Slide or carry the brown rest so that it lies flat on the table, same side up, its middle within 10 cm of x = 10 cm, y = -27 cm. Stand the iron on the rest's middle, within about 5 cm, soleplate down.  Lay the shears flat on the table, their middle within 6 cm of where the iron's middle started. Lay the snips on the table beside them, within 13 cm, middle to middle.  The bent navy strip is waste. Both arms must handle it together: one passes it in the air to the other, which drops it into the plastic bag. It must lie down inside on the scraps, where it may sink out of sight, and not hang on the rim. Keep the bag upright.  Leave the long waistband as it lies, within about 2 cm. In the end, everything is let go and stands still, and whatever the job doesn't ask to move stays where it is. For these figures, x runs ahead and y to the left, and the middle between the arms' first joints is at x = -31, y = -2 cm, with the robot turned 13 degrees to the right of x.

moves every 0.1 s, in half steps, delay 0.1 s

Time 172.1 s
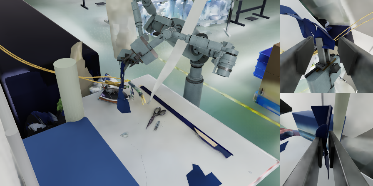C535 R466692593466521408406500535009e489607722 L477678588431568525436427524044e610638532

R379384585476538503492e478464572
R363366616473546504492e477462588
R360360649472552503492e477460603
R361362684472558503492e480462617
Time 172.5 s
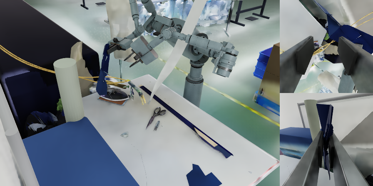C535 R439667614439504421421507561009e485600737 L477678588431568525436427524044e610638532

R373374713474560499492e482466628
R389388739475562498492e486474637
R412406759476564496492e491484640
R442434764481564492492e494494640
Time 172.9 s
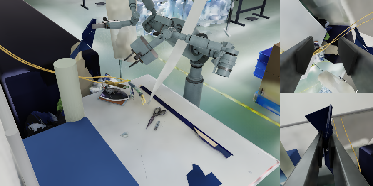C535 R413641662410492458457521588009e481594764 L477678588431568525436427524044e610638532

R469458763485562490492e497504638
R493478752489556488492e502512634
R514496735491550484492e504520628
R529510714493546486492e503528615
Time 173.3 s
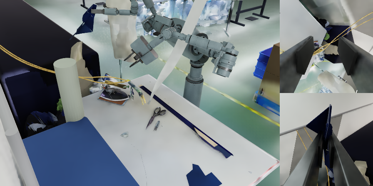C535 R408634717400497502501532595009e481595791 L477678588431568525436427524044e610638532

R538518681496540485492e503530596
R542522650497532483492e505530583
R538520616499524487492e503528567
R529516582499518490492e501522546
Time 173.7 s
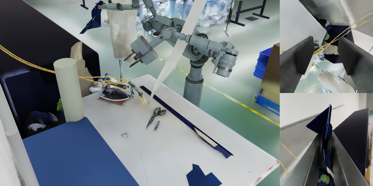C535 R416638754405508530531532589009e482601811 L477678588431568525436427524044e610638532

R517510547499510494492e499514526
R506504516e502506511
hold
hold
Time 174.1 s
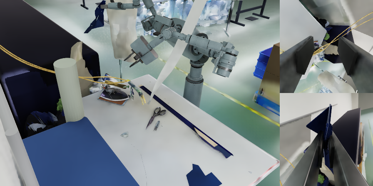C535 R419640763407512536538531587009e482603816 L477678588431568525436427524044e610638532

hold
hold
hold
hold
